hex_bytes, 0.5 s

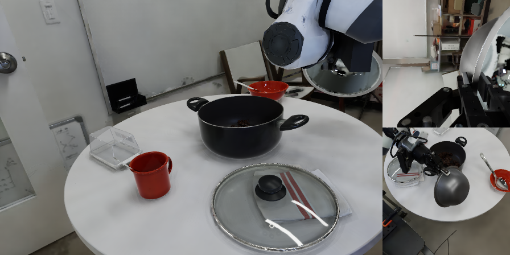R 361 130 690, 66 16 73, -9 99 -14, 13. Camera 398, -5 42 90, 99 12 0

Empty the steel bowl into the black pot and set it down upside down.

8B9B798509447D37FDFF1
